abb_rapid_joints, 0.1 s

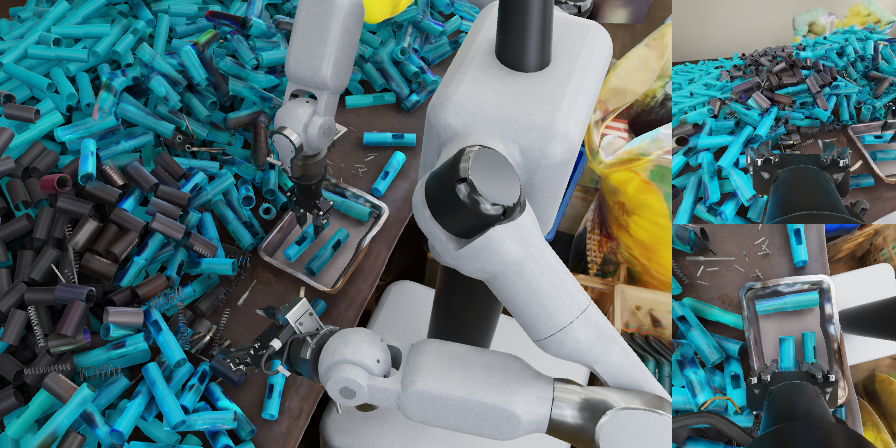R joints -136 -86 72 106 -66 39 -13, 320 4 35, 0 0 -100, -98 22 0, 29. L joints 120 -71 -69 -137 -27 29 30, 296 316 156, 78 -23 -58, -28 -96 2, 88. Camera -105 830 1217, 26 -57 -78, -91 -41 0
T_ROB_R: MoveAbsJ [-135.6,-85.5,71.7,106.1,-66.0,38.8,-12.7], vmax, fine, tool0;
T_ROB_R: g_MoveTo 29.3;
T_ROB_L: MoveAbsJ [120.1,-70.7,-68.6,-136.6,-27.0,29.0,29.8], vmax, fine, tool0;
T_ROB_L: g_MoveTo 87.8;

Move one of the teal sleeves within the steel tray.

T_ROB_R: MoveAbsJ [-131.2,-82.4,73.6,110.5,-52.0,38.1,-20.7], vmax, fine, tool0;
T_ROB_R: g_MoveTo 19.3;
